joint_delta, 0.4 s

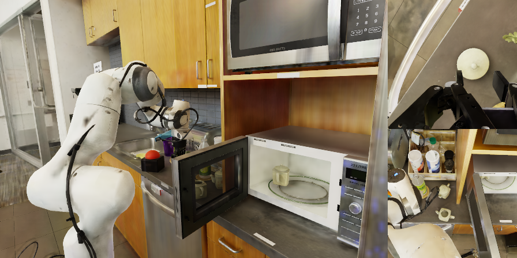R joints 29 30 -7 -96 11 126 85, 610 293 77, -3 10 -99, 93 38 1, 43. Camera -231 -559 504, 74 65 -19, 65 -76 -4

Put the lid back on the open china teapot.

R501509501510499495506501
